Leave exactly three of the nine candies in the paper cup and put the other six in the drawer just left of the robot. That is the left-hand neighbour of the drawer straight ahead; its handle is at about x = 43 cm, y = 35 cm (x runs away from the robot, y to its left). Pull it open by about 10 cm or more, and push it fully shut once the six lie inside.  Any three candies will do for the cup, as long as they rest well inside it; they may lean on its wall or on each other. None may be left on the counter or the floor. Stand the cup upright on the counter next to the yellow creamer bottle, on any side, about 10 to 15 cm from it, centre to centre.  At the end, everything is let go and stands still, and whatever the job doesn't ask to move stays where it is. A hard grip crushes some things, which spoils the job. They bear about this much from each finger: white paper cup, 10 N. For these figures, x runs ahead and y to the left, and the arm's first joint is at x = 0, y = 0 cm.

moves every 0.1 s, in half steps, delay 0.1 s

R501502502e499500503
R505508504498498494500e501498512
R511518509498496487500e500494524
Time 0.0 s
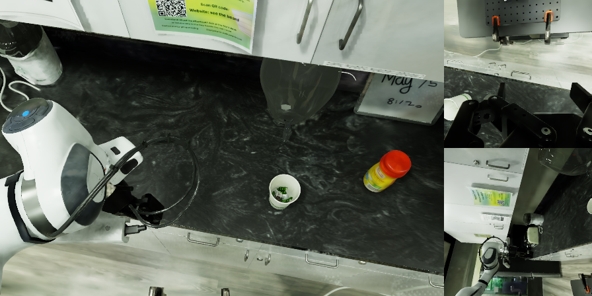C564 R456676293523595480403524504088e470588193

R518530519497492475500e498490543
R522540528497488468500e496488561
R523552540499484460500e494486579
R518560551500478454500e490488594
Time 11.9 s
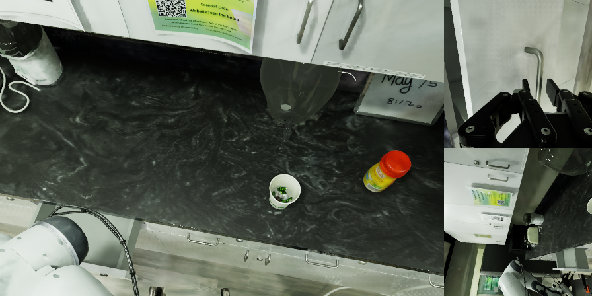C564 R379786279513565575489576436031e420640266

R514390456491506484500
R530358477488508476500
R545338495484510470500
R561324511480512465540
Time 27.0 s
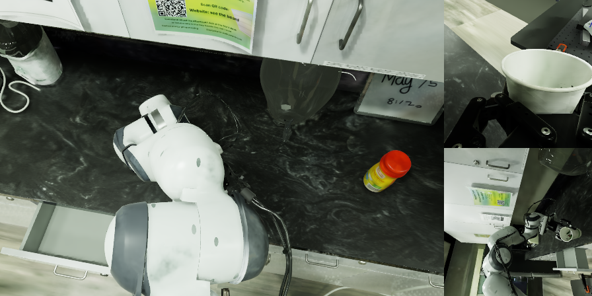C564 R495727313547553430418498443077e488615274

R438498485510528498500
R438502487512528496500
R432506486512530496500
R418510484515534497500
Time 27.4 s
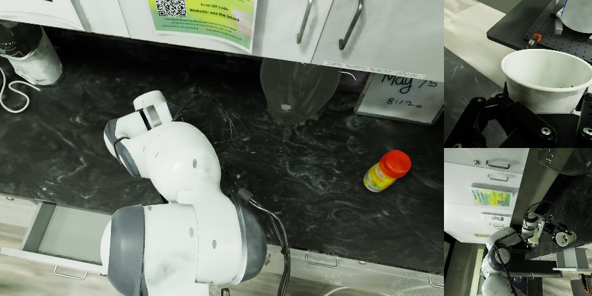C564 R482726311535558426410498456077e488614273

R439508486512526496500
R437508483513526494500
R432508479513528494500
R418510477515532494500
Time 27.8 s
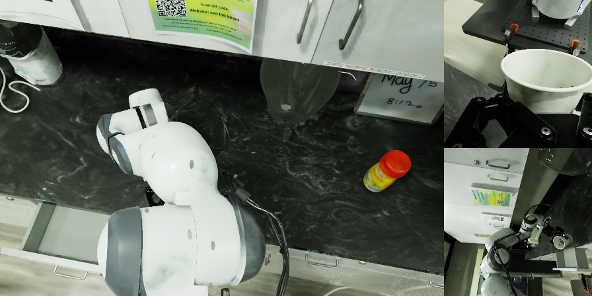C564 R471727310524562426405498468077e487613272

R441508478512526492500
R441508478512528492500
R434510478513530491500
R421514477514534493500
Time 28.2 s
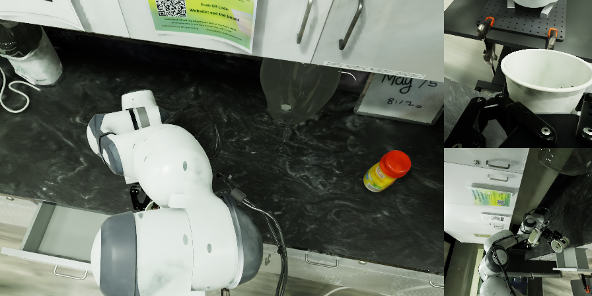C564 R459728309514567427402499480077e486611271

R445510480512526492500
R444510478510526490500
R436512478512530489500
R426514478515534490500
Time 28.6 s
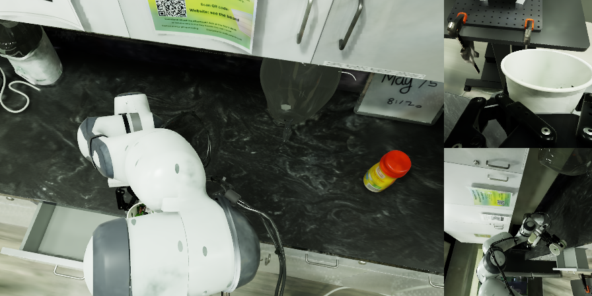C564 R447729308504571430400499493077e485609269

R418516477516538489500
R417516475515538487500
R422516476514536485500
R422518476514538485500
